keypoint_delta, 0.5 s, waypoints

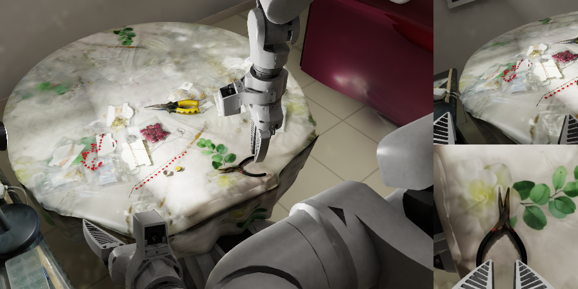R 96 725 686, -1 100 0, -20 0 98, 22. L -183 670 459, -44 39 81, 89 26 36, 119. Camera 772, 0 71 70, 100 0 0

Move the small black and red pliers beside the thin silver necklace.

R501501500501500495499500505 L500500500504501502496499498
